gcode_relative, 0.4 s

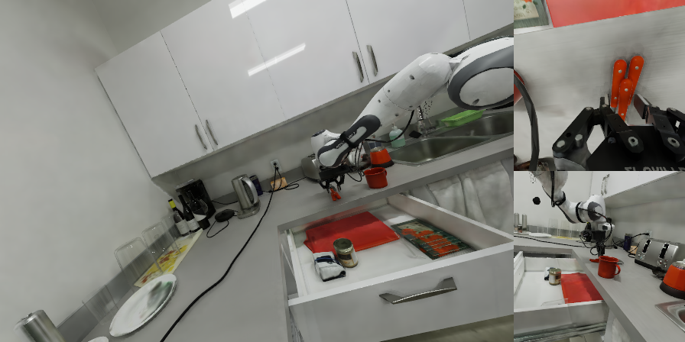R 809 -155 29, 14 -17 -98, 82 57 2, 42. Camera 390 633 413, 77 -62 -14, -62 -68 -38

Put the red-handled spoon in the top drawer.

G91 G1 X-0.4 Y0.3 Z0.2 A-0.1 B0.2 C0.1 S41.8
